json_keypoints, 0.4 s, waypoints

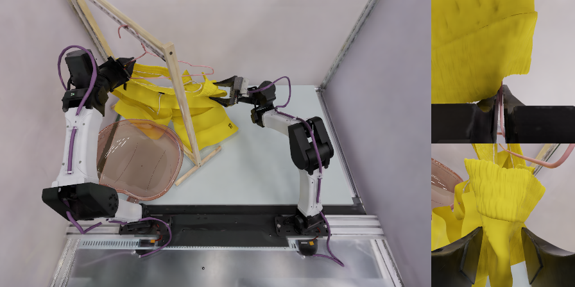R 448 34 296, 6 97 22, 82 -17 54, 50. L 450 307 431, 94 -6 -33, 32 42 85, 3. Camera -121 3 852, 51 3 -86, 1 -100 -3
{"right": {"points": [441.1, -83.1, 269.4, 419.1, 39.6, 276.8, 476.3, 27.9, 314.7]}, "left": {"points": [337.1, 313.7, 470.3, 454.1, 311.4, 441.2, 446.6, 301.6, 421.2]}}

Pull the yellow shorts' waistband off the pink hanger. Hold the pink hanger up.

{"right": {"points": [442.2, -40.9, 264.1, 434.3, 79.1, 277.4, 459.7, 74.5, 296.0]}, "left": {"points": [332.8, 300.9, 466.9, 449.4, 293.8, 437.4, 442.9, 284.3, 421.0]}}
